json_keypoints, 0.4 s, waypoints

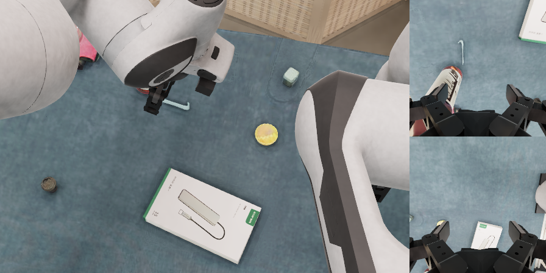R 324 -243 302, -3 0 -100, -100 -1 3, 85. L 469 97 156, 5 25 -97, -99 13 -2, 85. Camera 18 -69 1003, 40 7 -91, 18 -98 0
{"right": {"points": [327.7, -243.2, 421.6, 376.6, -242.1, 300.1, 271.8, -243.4, 303.2]}, "left": {"points": [462.8, 67.2, 272.3, 416.7, 103.6, 155.2, 520.7, 89.8, 157.0]}}

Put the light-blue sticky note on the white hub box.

{"left": {"points": [505.1, 47.6, 158.2, 459.4, 93.3, 44.4, 562.9, 76.8, 44.5]}}
